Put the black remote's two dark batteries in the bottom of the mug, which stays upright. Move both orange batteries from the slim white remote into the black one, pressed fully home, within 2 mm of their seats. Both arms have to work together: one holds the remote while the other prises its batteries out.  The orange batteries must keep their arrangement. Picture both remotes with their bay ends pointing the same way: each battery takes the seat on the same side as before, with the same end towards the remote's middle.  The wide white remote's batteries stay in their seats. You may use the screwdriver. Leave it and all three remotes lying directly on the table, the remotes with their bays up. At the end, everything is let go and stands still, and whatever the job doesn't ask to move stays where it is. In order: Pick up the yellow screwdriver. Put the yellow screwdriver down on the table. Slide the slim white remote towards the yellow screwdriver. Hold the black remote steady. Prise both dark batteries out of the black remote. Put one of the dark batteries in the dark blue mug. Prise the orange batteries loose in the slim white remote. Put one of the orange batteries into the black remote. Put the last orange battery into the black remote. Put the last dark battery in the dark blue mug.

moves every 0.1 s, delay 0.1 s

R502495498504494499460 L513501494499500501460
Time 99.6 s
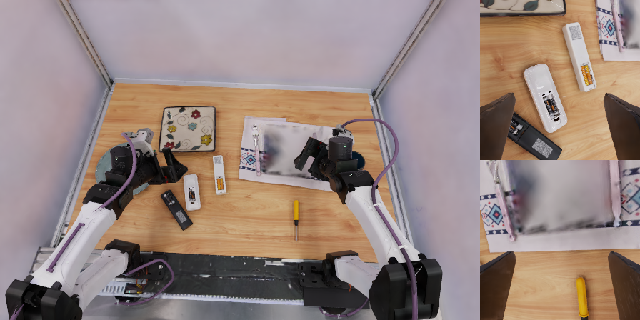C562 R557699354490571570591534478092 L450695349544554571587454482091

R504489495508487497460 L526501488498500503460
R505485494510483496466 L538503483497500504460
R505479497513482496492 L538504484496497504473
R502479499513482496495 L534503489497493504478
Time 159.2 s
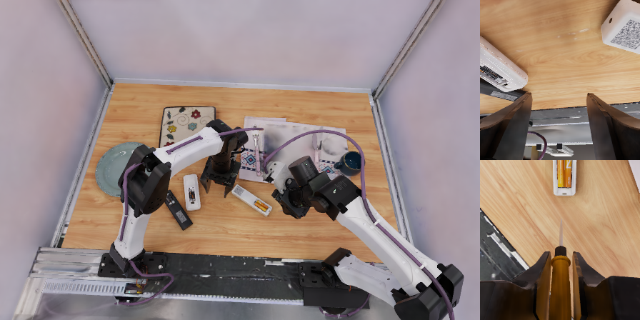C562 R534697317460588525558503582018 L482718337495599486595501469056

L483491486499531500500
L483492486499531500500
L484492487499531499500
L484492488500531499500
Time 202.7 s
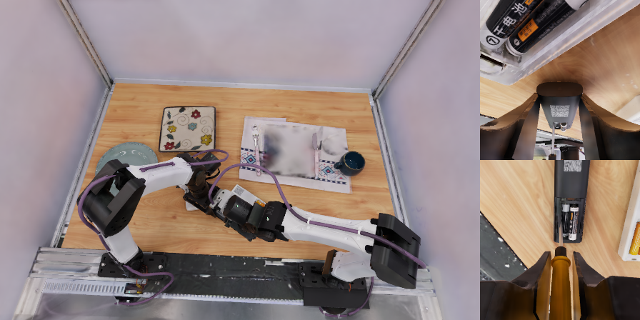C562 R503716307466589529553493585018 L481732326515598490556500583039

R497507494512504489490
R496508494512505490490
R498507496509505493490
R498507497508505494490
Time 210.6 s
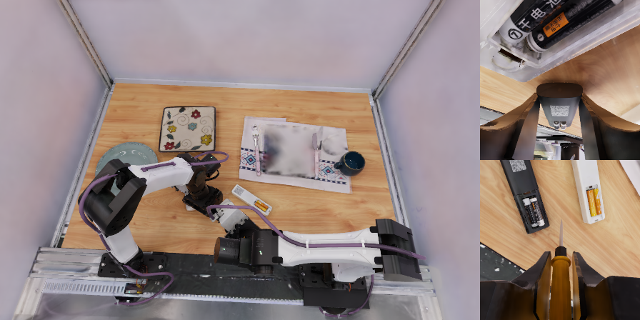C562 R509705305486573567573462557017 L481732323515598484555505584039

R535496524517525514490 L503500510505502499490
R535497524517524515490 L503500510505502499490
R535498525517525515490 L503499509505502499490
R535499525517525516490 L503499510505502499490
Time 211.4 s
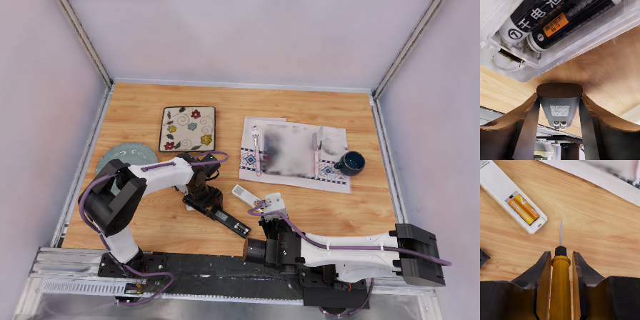C562 R531708315505551586596473511017 L481732323515598484555505584039

R530505522519524517490 L503500510505502499490
R529507522519523517490 L503500509505502499490
R529513522518521515490 L503500509505502499490
R528517520517518513490 L503499510505502499490
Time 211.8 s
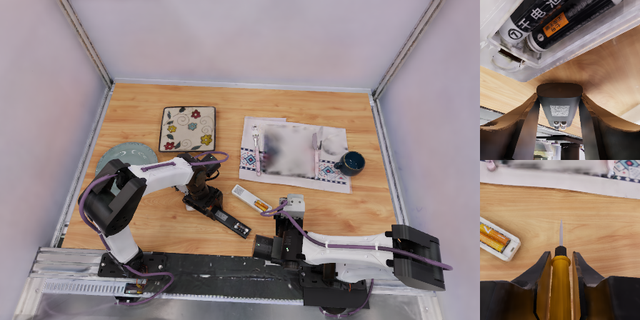C562 R541712320518541590598487486017 L481732323515598484555505584039

R519512516514513510490 L503500510505502499490
R510512512511507507490 L503500509505502499490
R503511511508504505490 L503500510505502499490
R504513509506502502490 L503499510505502499490
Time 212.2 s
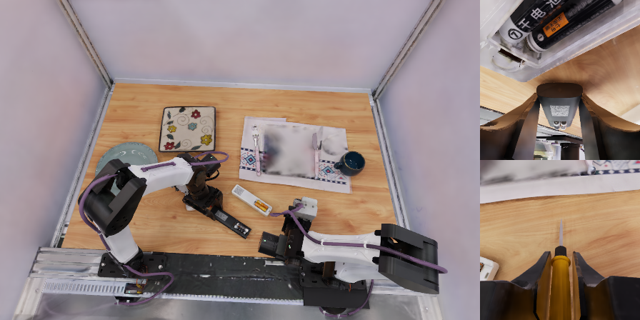C562 R548718323526534590596497473017 L481732323515598484555505584039

R504511508505501500490 L503500509505502499490
R503508507504500499490 L503500509505502499490
R502506506504501498490 L503500510505502499490
R501506505503501498490 L503500510505502499490
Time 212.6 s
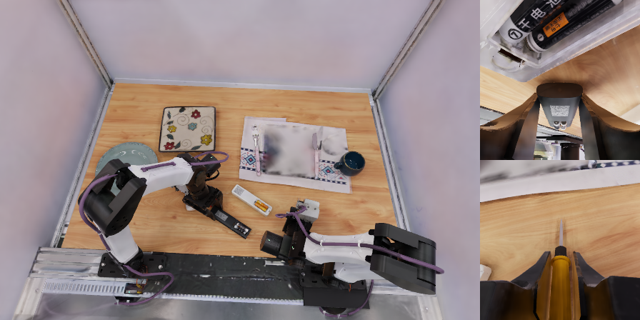C562 R549723325526533591596501472017 L481732323515598484555505584039

R501508503502501497490 L503499510505502499490
R503510501 L503499510505502499490
R503512500 L503500509505502499490
R504512498 L503500509505502499490
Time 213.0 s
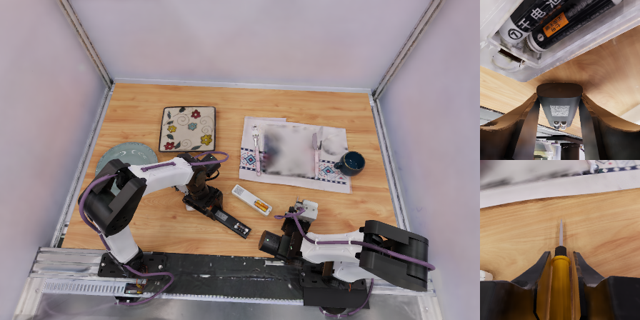C562 R549723326527528592596501471017 L481732323515598484555505584039

R504511498496500498490 L503500509505502499490
R504510497495500498490 L503500510505502499490
R504510496495500498490 L503499510505502499490
R503510496495500498490 L503499510505502499490
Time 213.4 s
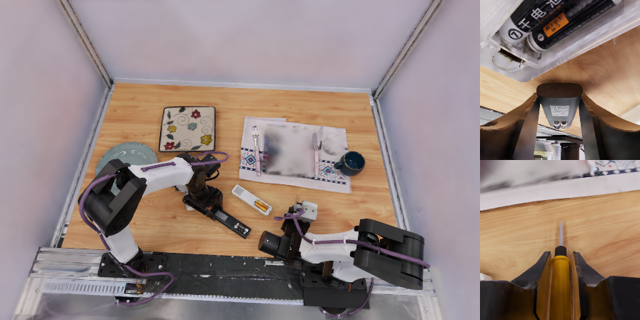C562 R549724327527526593596502471017 L481732323515598484555505584039

R504510496495500498490 L503500510505502499490
R504510496495500498490 L503500510505502499490
R503509496495500499490 L503499510505502499490
R503508496495500499490 L503499510505502499490
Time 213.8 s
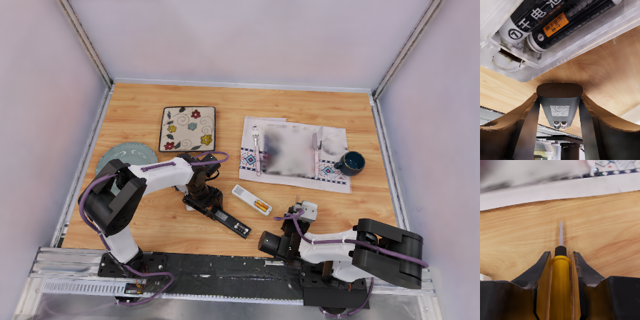C562 R549724327527526593596502471017 L481732323515598484555505584039

R503508496495500499490 L503500510505502499490
R503507497495500499490 L503500510505502499490
R502507497495500499490 L503500510505502499490
R502507497495499499490 L503499510505502499490
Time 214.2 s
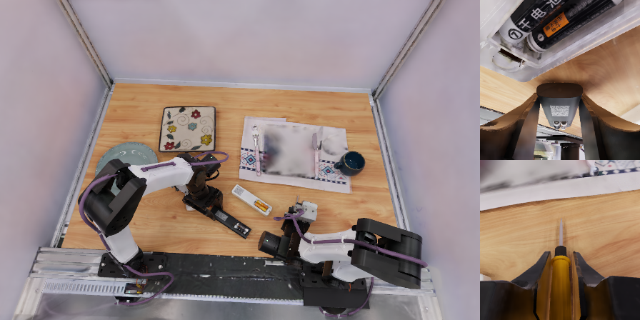C562 R549724327528526593596502471017 L481732323515598484555505584039

R502507497496499499490 L503499510505502499490
R502506497496499499490 L503499510505502499490
R502506497496499499490 L503500510505502499490
R502505497496499499490 L503499510505502499490
R502504497496499499490 L503499510505502499490
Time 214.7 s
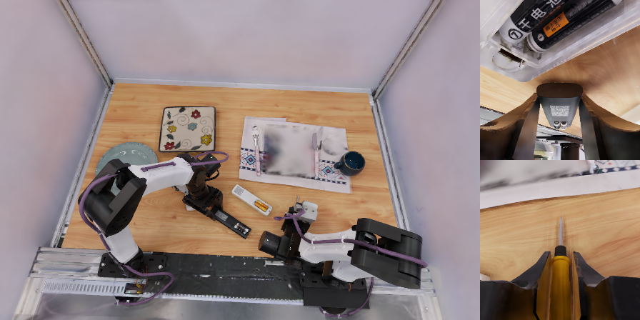C562 R549725327528527592596502471018 L481732323515598484555505584039

R502504498497500499490 L503500509505502499490
R502503498 L504499510505502499490
R502502498 L503499510505502499490
L503499510505502499490
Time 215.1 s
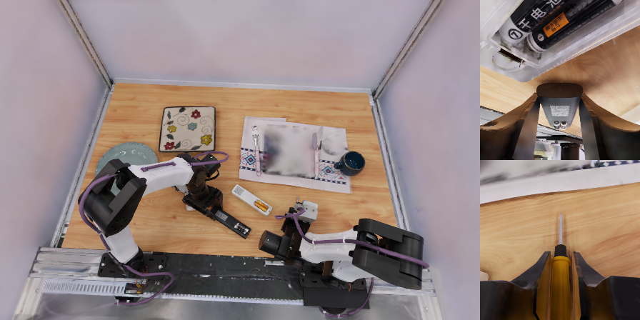C562 R549726326527531591596502471018 L481732323515598484555505584039

R501496501502500498490 L503499510505502499490
R500493503505500499490 L503499510505502499490
R498491504506500500490 L503499510505502499490
R498491505506500500490 L504499510505502498490
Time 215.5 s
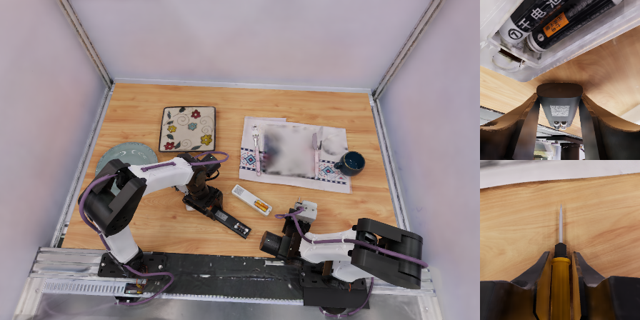C562 R550728325527535590596498472018 L481732323515598484555505584039

R498491505506501500490 L503500510505502499490
R498492505506501501490 L503500510505502499490
R498492505506500501515 L503499510505502499490
R497491505505501502515 L503499510505502499490
R497492505505501502514 L503500510505502499490
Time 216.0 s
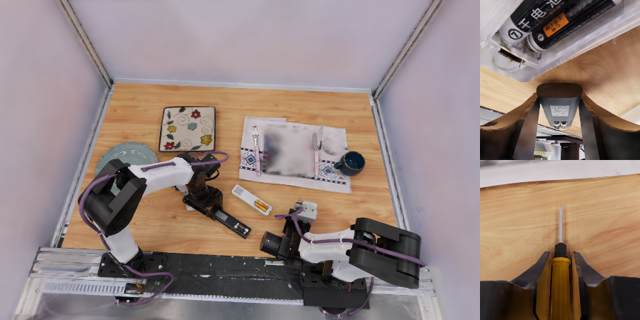C562 R551728325528534590596497472024 L481732323515598484555505584039

R496491504505500502500 L503499510505502499490
R495493504504500502500 L503499510505502499490
R495494503503500503500 L503499510505502499490
R496496502 L503500510505502499490
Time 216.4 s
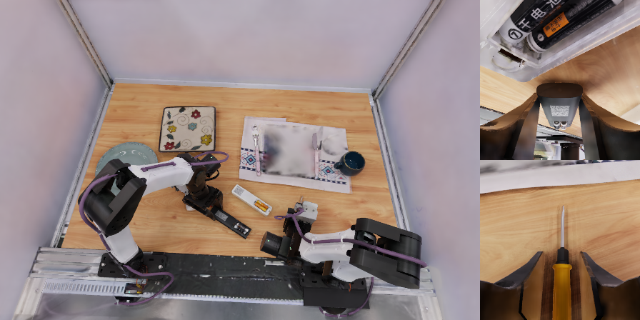C562 R551727325528531591596497471031 L481732323515598484555505584039

R496487501 L503499510505502499490
R497477501 L503499510505502499490
R491465498496501502528 L503500510505502499490
R488460495492501500528 L503500510505502499490
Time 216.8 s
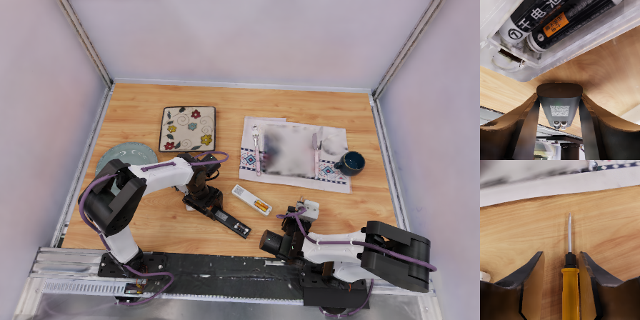C562 R548722326527530592596504471035 L481732323515598484555505584039

R486470491484502500520 L503499510505502499490
R487485485477503500500 L503499510505502499490
R487499481471503502500 L503500510505502499490
R484505479468504504500 L503500510505502499490
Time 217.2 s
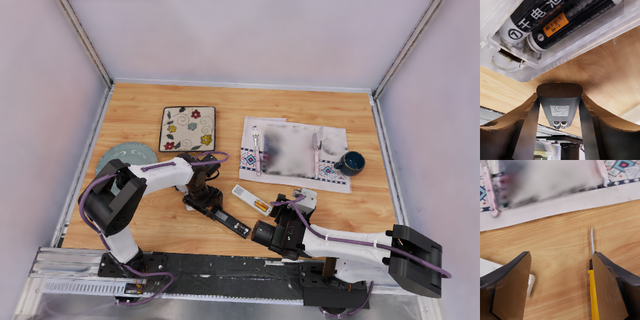C562 R540708327526537589595509469059 L481732323515598484555505584039

R482510478467504505500 L503500510505502499490
R480512477466505506500 L503499510505502499490
R477514476466505507500 L503499510505502499490
R475515476467505508500 L503499510505502499490
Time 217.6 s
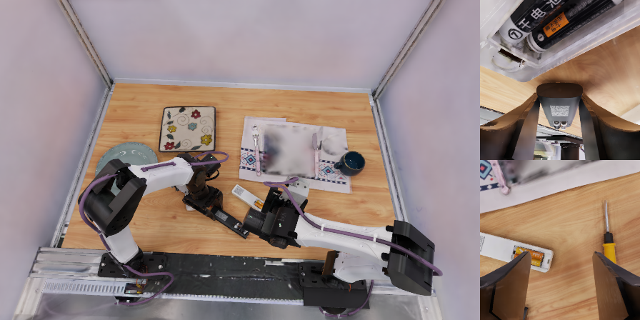C562 R533707325525559577593509464059 L481732323515598484555505584039

R474516475467505509500 L503500510505502499490
R473516474467505509500 L503499510505502499490
R472515474467505510500 L503500510505502499490
R471515474467505511500 L503499510505502499490
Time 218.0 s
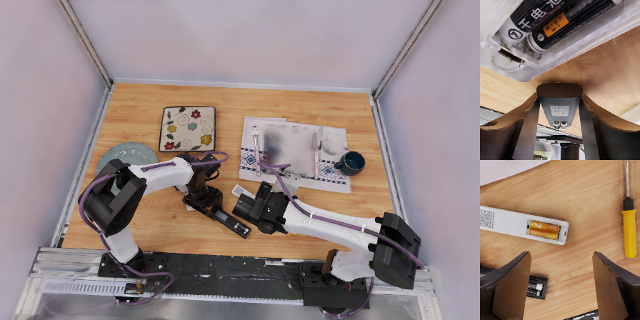C562 R524708322521577560590508458059 L481732323515598484555505584039

R471516473467505511500 L503500510505502499490
R470516473466505511500 L503499510505502499490
R468518473466504512500 L503499510505502499490
R468518473467504512500 L503499510505502498490
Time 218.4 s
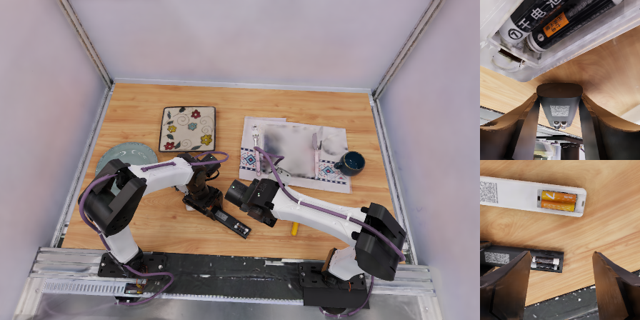C562 R515711319515591539587506451059 L481732323515598484555505584039

R470519474468504512500 L503499510505502499490
R471517475470504512500 L503499510505502499490
R475514478474503511500 L503499510505502499490
R479513481480502510500 L503500510505502499490
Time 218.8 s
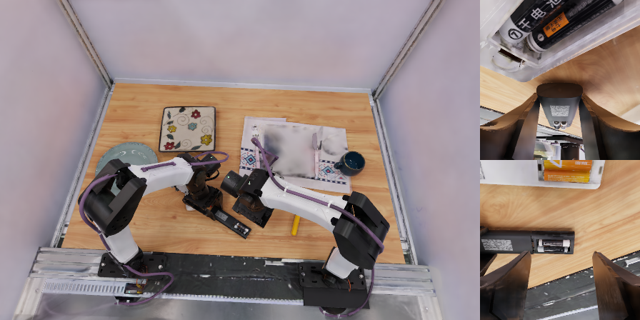C562 R509717315509598516584501446059 L481732323515598484555505584039

R482511485485501508500 L503499510505502499490
R485510487489500507500 L503499510505502499490
R488511488490500505500 L503499510505502499490
R490512489491500504500 L503499510505502499490
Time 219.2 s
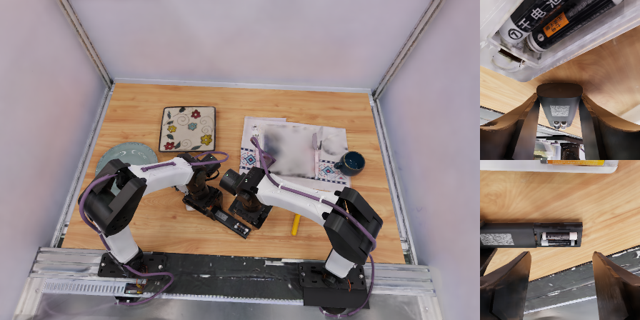C562 R505719314504600507583501445059 L481732323515598484555505584039

R492514488490500503500 L503499510505502499490
R493515487490500502500 L503499510505502499490
R495512487491501502500 L503499510505502499490
R497510487491501502500 L503499510505502499490
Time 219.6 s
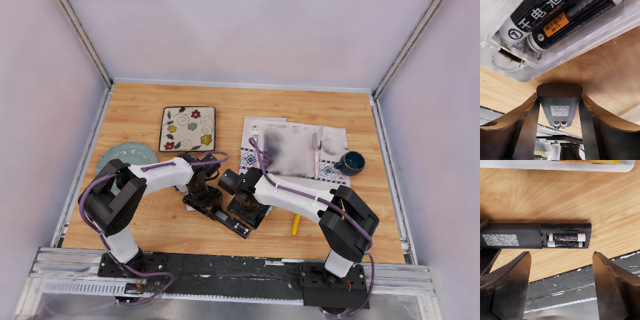C562 R503721314502600506583502445059 L481732323515598484555505584039

R499508487491500502500 L503499510505502499490
R499507486491500501500 L503500510505502499490
R500507486491500501500 L503499510505502499490
R500507487491501501500 L503499510506502499490
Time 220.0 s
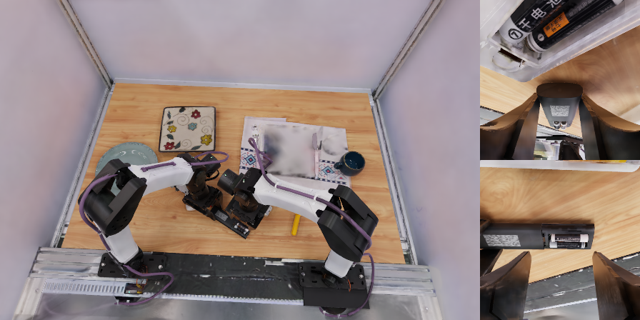C562 R503722314501600506583502445059 L481732323515598484555505584039

R501507488492501500500 L503500510505502499490
R500505491494500500500 L503500510505502499490
R499501495497500501500 L503499510506502498490
L503499510505502499490
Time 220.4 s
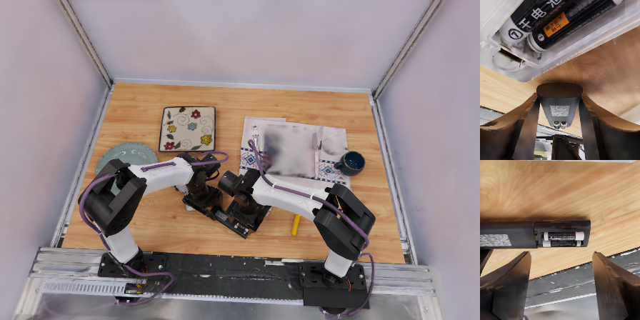C562 R503723311501600500583499445059 L481732323515598484555505584039

L503500510505502499490
L503499510506502499490
R500499502 L503500510506502499490
R500499502 L503500510505502499490
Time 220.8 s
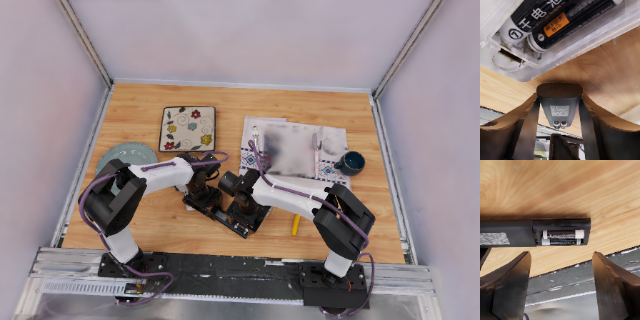C562 R502724311500600498583499445059 L481732323515598484555505584039

R500499501 L503499510505502499490
R500499501 L503499510506502498490
L503500510506502499490
L503500510505502499490
L503500509505502499490
R503499503 L503499510506502499490
R506500504501498500500 L503500510506502499490
R505503504 L503499510506502498490
R503505503 L503499510506502499490
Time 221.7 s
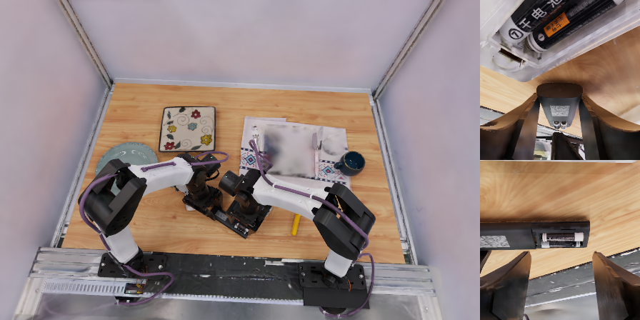C562 R503724311500600498583499444059 L481732323515598484554505584039

R501504502 L503499510506502499490
R500505502 L503500510506502499490
R499506502 L503500510506502499490
R499505502 L503500510506502499490
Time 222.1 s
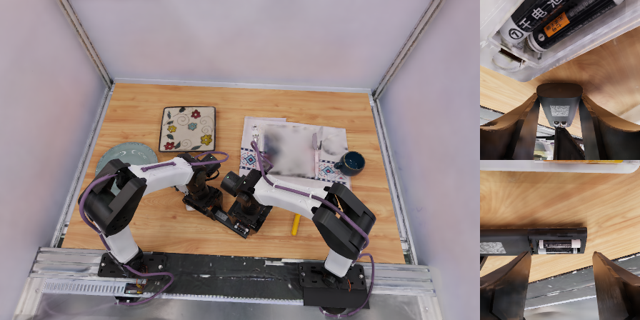C562 R504726311500600498583499445059 L481732323515598484554505584039

R499504502 L503499510506502498490
R500503502 L503500510506502498490
R501502501 L503500510506502499490
R501502501 L503500509505502499490
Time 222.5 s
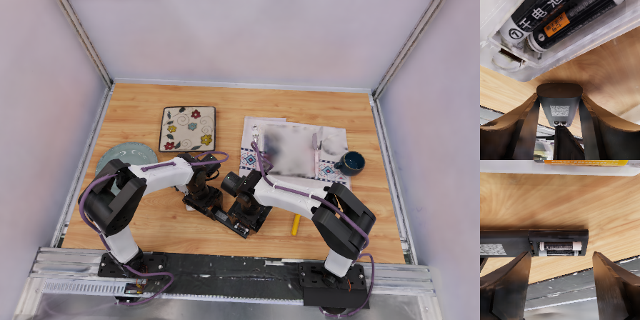C562 R504726311499600499584500445059 L481732323515598484554505584039

R501502501 L502499509505502499490
R501502501 L502499509505502499490
R501502501 L502499508505502499490
R501502501 L502500508505502499490
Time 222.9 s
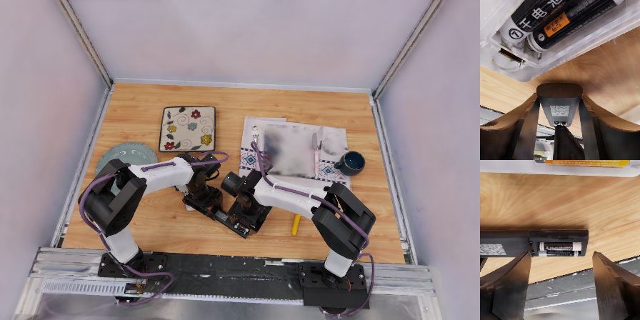C562 R504726311499600499584500446059 L481732323515598484554505584039

L502500508505502499490
L502500508505502499490
L502500508505502499490
L502500508505502499490
L502500508505502499490
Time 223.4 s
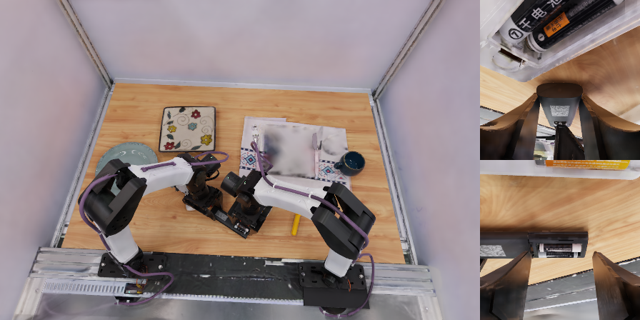C562 R504727312500600499584500446059 L481732323515598484554505584039

L502500508505502499490
L502500508505502499490
L502500508505502499490
R500501500 L502499508505502499490
R499502500 L502500508505502499490
R499503500 L502499508505502499490
R500503500 L502500508505502499490
R500503500 L502500508505502499490
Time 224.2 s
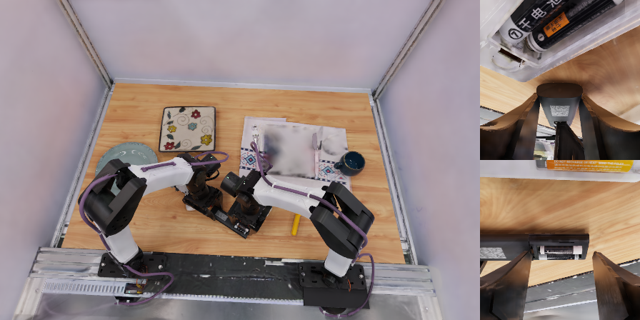C562 R504727312500600499584500446059 L481732323515598484554505584039

R500503499 L502500508505502499490
R501503499 L502500508505502499490
R501503499 L502500508505502499490
R501502499 L502499508505502499490
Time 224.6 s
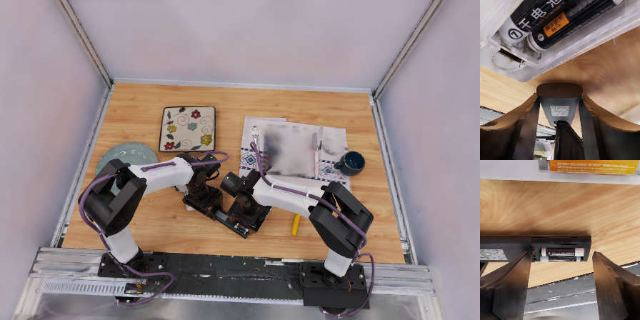C562 R504728312500600499584500446059 L481732323515598484555505584039

R501502499 L502499508505502499490
R501501499499500499472 L502500508505502499490
R501501499499500499472 L502500508505502499490
R501501499499500499480 L502499508505502499490
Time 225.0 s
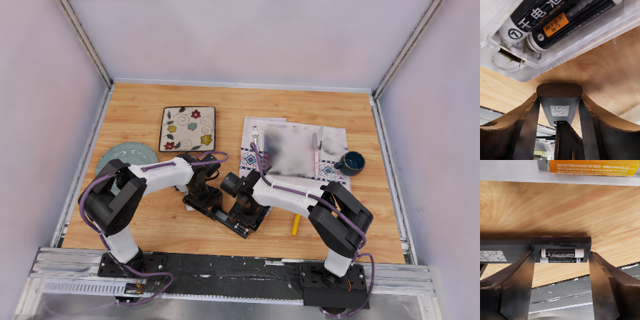C562 R504728312500600499584499446047 L481732323515598484555505584039

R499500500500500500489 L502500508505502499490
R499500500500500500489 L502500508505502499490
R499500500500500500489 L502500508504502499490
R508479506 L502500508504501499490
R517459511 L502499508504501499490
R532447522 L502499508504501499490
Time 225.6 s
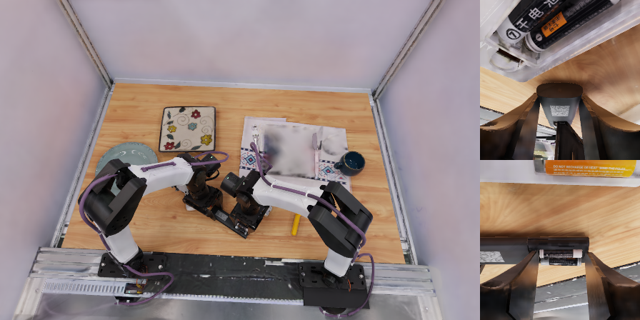C562 R505728312501600498584498446043 L481732324515598485555504584039

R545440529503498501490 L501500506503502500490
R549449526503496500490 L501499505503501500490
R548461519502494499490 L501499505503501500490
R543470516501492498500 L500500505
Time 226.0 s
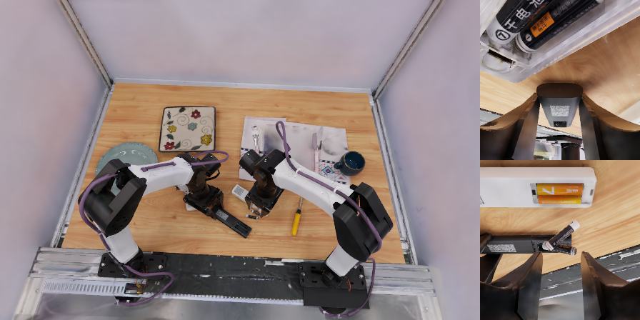C562 R516715322500600500582500443034 L481732324516598486556503583039

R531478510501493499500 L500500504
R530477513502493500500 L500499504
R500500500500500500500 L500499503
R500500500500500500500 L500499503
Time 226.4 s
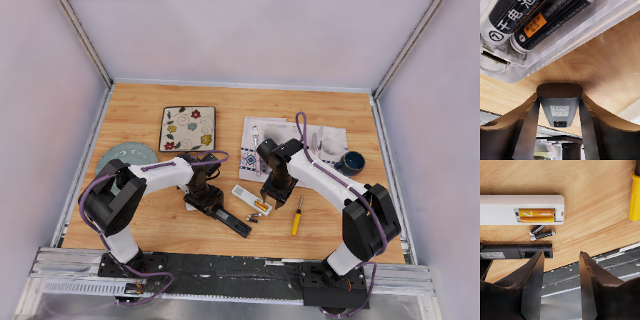C562 R527712327502600498583497445032 L481732325516598486557502582039

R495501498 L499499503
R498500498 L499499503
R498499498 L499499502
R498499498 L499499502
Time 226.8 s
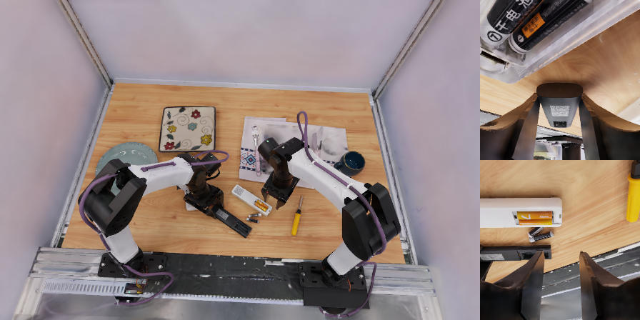C562 R527712327503600498583497444032 L481732325516598487557502582039

R488505493500494501525 L499499502
R477511488500488501525 L499499502
R470518485500483502518 L499499502
R470520485500482502500
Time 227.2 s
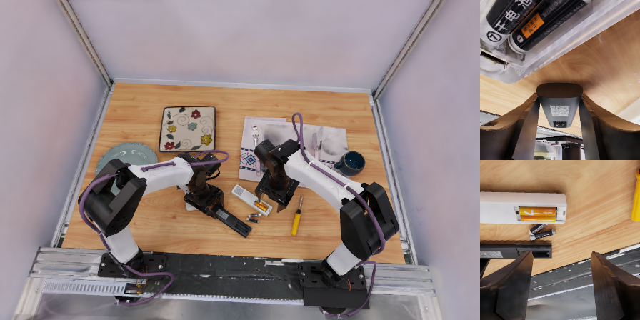C562 R524714325503600498586497449056 L481732325516598487557502582039

R475519488501484503500 L499499502
R479514492501487503500
R483512494501489503500
R487511495500490503500
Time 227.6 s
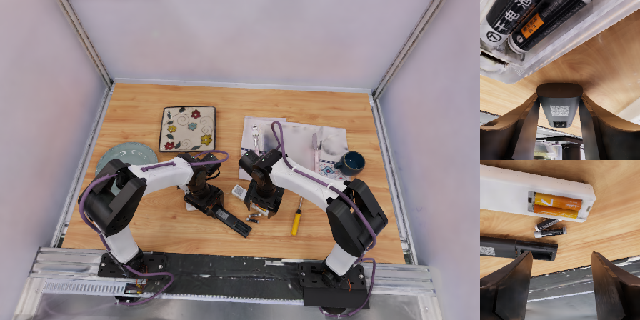C562 R517719321502600499593497462056 L481732325516598487557502582039

R489511496500491503500
R491509495499492502500
R491509495499492502500
R491508494499492502500
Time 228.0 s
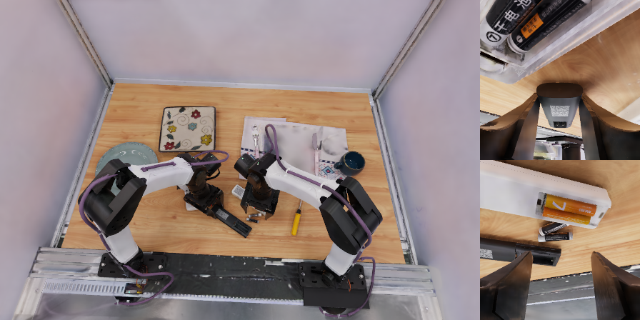C562 R515723321502600499595498468056 L481732325516598487557502582039

R492508494499492502500
R492506494499493502500
R494504495499495502500
R495502495499496502500
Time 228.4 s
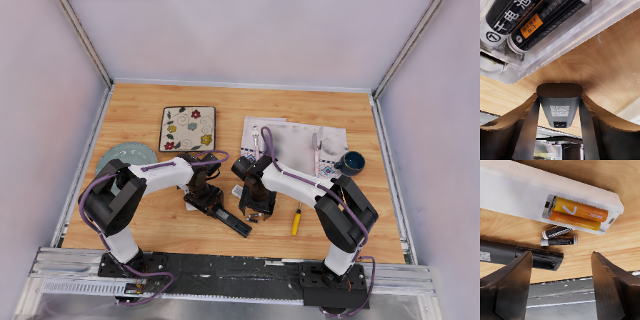C562 R513725321502600500596498473056 L481732325516598487557502582039

R496501495499497502500
R497500495499497502500
R497500495499497502500
R497500495499497502500
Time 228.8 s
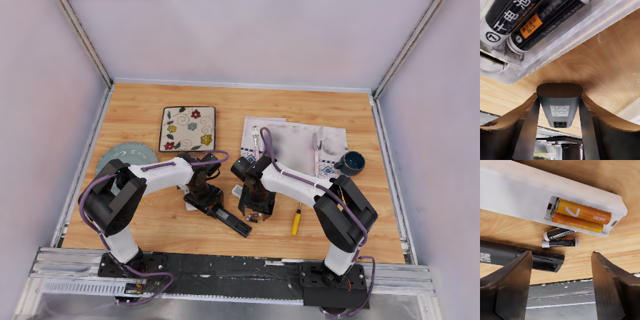C562 R513725321501600500596499473056 L481732325516598487557502582039

R497499496499497502500
R497498497
R498498499
R499498500
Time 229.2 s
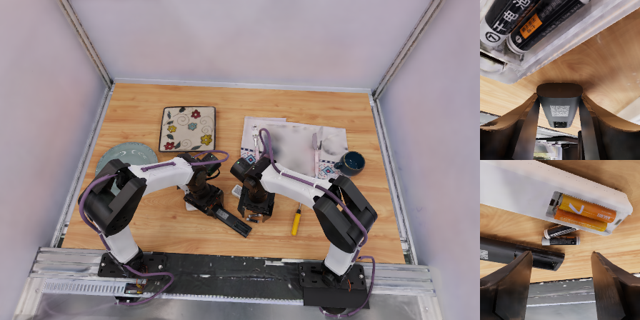C562 R512726319500600499597499476056 L481732325516598487557502582039

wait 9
R500503501
R499508501
R499510501
R500511500
